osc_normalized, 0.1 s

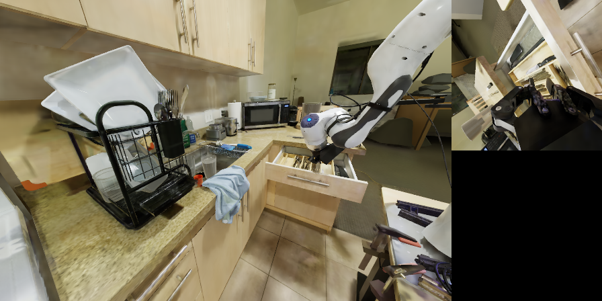R 409 -217 16, -14 -66 -74, 46 61 -64, 32. Camera 327 672 382, 63 -69 -36, -75 -66 -5

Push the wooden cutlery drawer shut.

[0.005, 0.095, -0.006, -0.034, 0.025, 0.043, 0.28]
